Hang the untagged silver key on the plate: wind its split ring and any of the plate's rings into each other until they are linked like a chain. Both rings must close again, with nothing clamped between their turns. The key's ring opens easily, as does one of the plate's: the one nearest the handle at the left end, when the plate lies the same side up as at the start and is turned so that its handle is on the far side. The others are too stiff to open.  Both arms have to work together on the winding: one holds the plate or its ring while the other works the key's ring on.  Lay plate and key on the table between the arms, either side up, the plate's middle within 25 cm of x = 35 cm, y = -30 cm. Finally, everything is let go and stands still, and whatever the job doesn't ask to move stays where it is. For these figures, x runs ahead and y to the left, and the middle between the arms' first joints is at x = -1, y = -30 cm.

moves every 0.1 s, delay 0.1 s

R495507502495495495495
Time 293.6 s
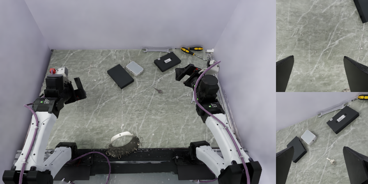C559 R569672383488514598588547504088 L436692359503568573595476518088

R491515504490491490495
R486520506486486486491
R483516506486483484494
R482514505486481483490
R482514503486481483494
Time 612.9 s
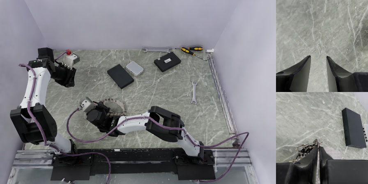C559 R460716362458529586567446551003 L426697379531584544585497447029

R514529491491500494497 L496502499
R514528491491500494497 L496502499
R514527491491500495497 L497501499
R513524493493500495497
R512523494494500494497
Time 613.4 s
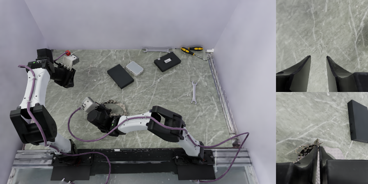C559 R461719360459535584568450554003 L425698379531584545584497446029

R511522495496499494497
R511521495497499493497
R510519496497499494497
R510519496498499494497
R510517497498499494497
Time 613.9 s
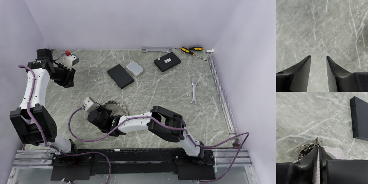C559 R462721360459537583568452555003 L425698379531583546584498446029

R507512498499499496497
R503506499
hold
hold
hold
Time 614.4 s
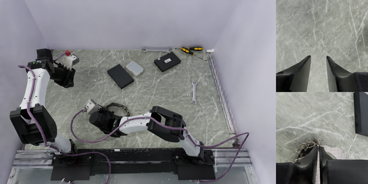C559 R465725359460541582565450557003 L425698379531583546584498446029

hold
R502497502500500500497
R505495502
R510493503498501500497
R514490504
R518489506497501501497
R520492507497501501497
R522497507496501501497
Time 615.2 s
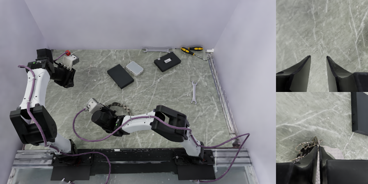C559 R468722359460542581565451558003 L425698379531583546584498446029

R522501507496502501497
R521502506495501501497
R521501506495501501497
R520501505496501501497
R518501505496501501497
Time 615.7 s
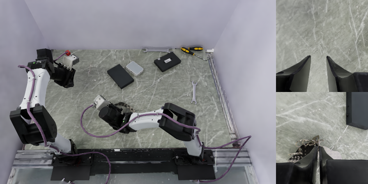C559 R476722361460545580565453559003 L425698379531583546584498446029

R513502503497501501497
R510503503497501501497
R510504503497501501497
R510504503497501501497
R509503504498501502497
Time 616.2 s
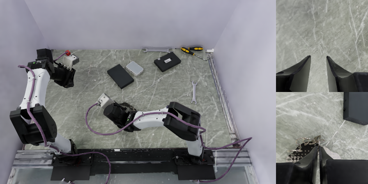C559 R481722362461548578566455561003 L425698379531583546584498446029

R508503504
R507503503498501502497
R505502504498501503497
R502499504499501503497
R501498504500501503497
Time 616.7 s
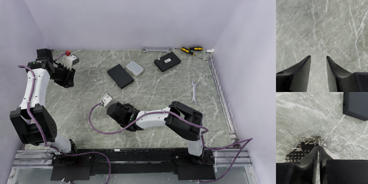C559 R485724362461550577565456562003 L425698379531583546584498446029

R499498503500501503497
R499498503500501503497
R498497503500501503497
R498497503500501503497
R498497503500501503497
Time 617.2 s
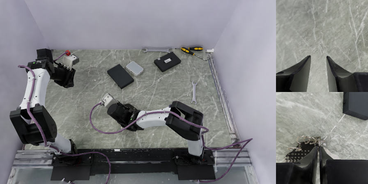C559 R485725362461551577565456562003 L425698379531583546584498446029

R499497503500501503497
R499497502
R499498501
hold
hold
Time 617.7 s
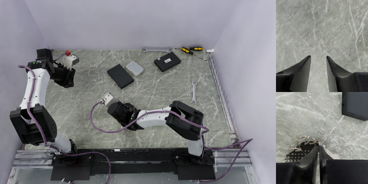C559 R485724363461550577567458561003 L425698379531583546584498446029

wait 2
R503502498
R506503497498500500497
R510507496497501500497
R512508496496501500497
R514512496495501500497
R515515495494500499497
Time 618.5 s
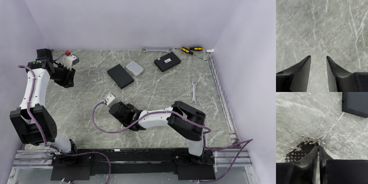C559 R487725362461551577568460561003 L425698379531583546584498446029

R514516495494500499497
R511514496495500500497
R507512496496500500497
R506510497497500500497
R504509497
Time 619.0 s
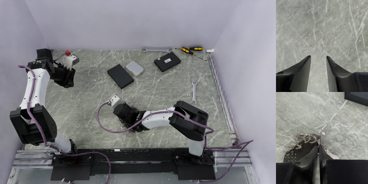C559 R492729361461555574568463563003 L425698379531583546584498446029

R504509498
R504508499498500500497
R503508499
R503507499
R503507499
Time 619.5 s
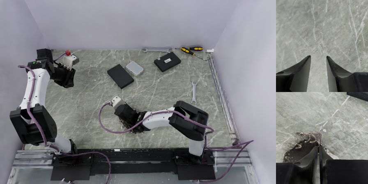C559 R493731360461556573569465564003 L425698379531583546584498446029

R502506499
R502506499
R502505500
R502505500
R502505500
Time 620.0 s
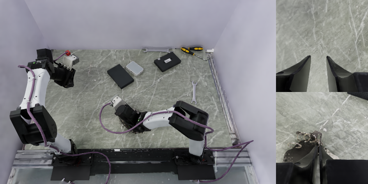C559 R493732360460556573569466564003 L425698379531583546584498446029

R502505499
R502505499
R502505500
R501504500
R501504500
R501503500
R501503499
R501503499
R501503499
R501503500
R501503500
R501503500
R501503499
R500502500
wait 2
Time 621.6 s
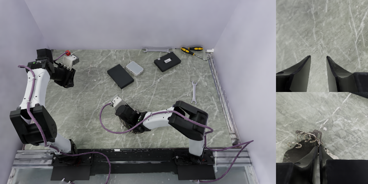C559 R494733360461556573569465564003 L425698379531583546584498446029

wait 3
R502500498
R504500497
R506501496
R507501495
R505499495
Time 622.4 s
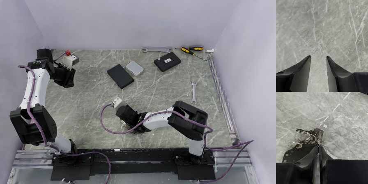C559 R495734359461557572568465564003 L425698379531583546584498446029

R506500495
R505500495
R505500495
R504500495
R504500495
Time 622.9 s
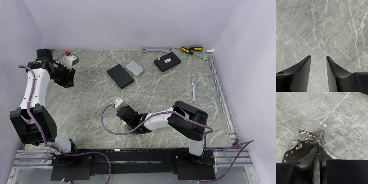C559 R495734359460556573569466564003 L425698379531583546584498446029

R504500495
R505500496
R504500497
R503500498
hold
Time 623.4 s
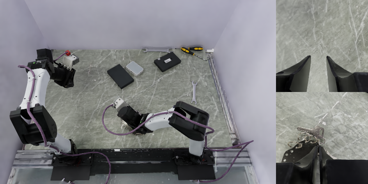C559 R496734359461556573569466564003 L425698379531583546584498446029

hold
hold
hold
hold
R499500500500500500514
R499500500500500500511
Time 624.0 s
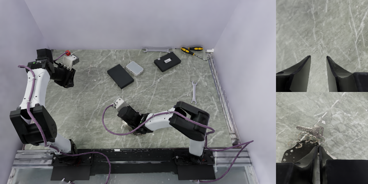C559 R497734359461557573569465564003 L425698379531583546584498446029

R499500500499500500510
R497498501
R496497501
R496497501
R498495499
R499493497
R502489492
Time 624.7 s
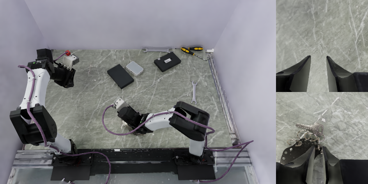C559 R498735358462558572569465564014 L425698379531583546584498446029

R504484487
R507480483501500501508
R512479481501501501508
R514483483501501500510
R516487485
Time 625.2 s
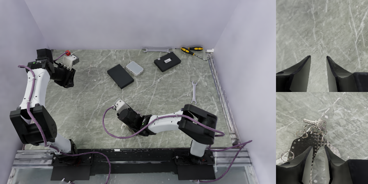C559 R498728352459557571568467565022 L425698379531583546584498446029

R513493492501502498500
R510498497501502498500
R507501500501502498500
R506502501501502498500
R505501502
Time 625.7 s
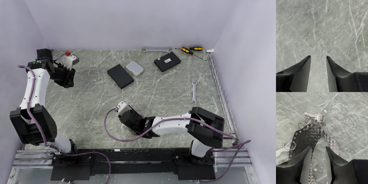C559 R500726349460557571568467565025 L425698379531583546584498446029

R504501502
R503501501
R502500501
hold
hold
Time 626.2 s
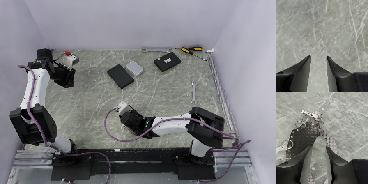C559 R501726349462557572569465564025 L425698379531583546584498446029

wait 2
R509486504500502502500
R519473508499505504500
R528461512498507505505
R533457515497509506505
R537464516496509504506
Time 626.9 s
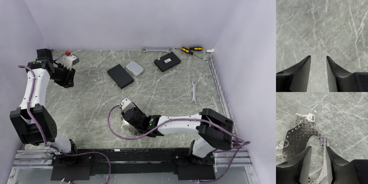C559 R506717351462554575573468561027 L425698379531583546584498446029

R537470513494508503500
R536473512494507503500
R536473512494507504500
R536473513495507505500
R536475513495506506500
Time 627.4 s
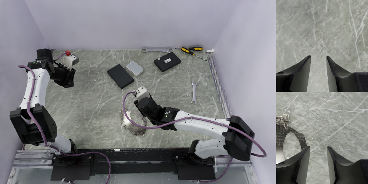C559 R522705357469555578582474551031 L425698379531583546584498446029

R523483508495503505500
R521486507495502504506
R518489506496501504506
R521489508496502504505
R514488507498501504500
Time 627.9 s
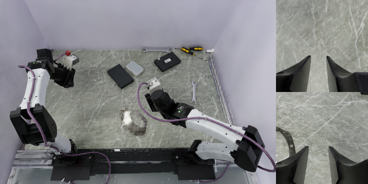C559 R534700360473556578587480544036 L425698379531583546584498446029

R510490505498499503500
R507494504497498502500
R509494505497499502500
R509492505
R506492504499498502500
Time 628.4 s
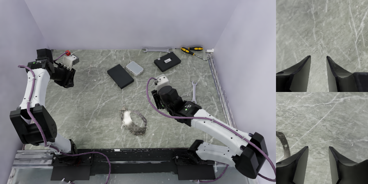C559 R540698362475557579590484540037 L425698379531583546584498446029

R505492505
R504492505499498501500
R505493505499498501500
R503493504
R500492504
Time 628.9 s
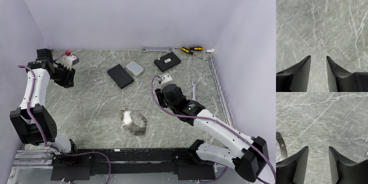C559 R544697363476557578591486539037 L425698379531583546584498446029

R498492503
R497493503
R497493503
R497493504
R497493504
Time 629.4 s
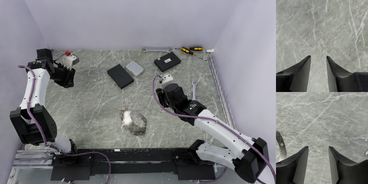C559 R544697363475558578591486540037 L425698379531583546584498446029

R497493503
R497497502
hold
R499502500
hold
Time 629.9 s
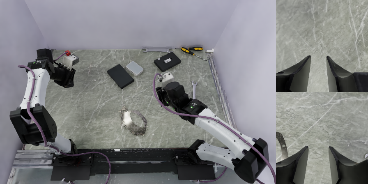C559 R544695363473557578590487541037 L425698379531583546584498446029

hold
hold
hold
hold
hold
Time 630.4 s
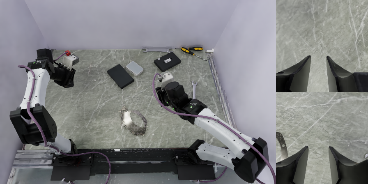C559 R543696363473557577590487542037 L425698379531583546584498446029

hold
hold
hold
hold
hold
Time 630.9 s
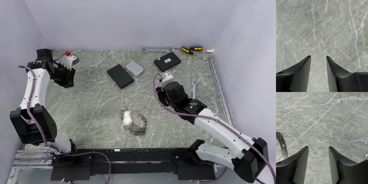C559 R543696363473557577590487542037 L425698379531583546584498446029

hold
hold
hold
hold
hold
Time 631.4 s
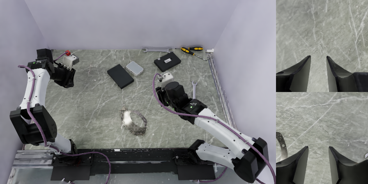C559 R544696363473557577590487541037 L425698379531583546584498446029

done
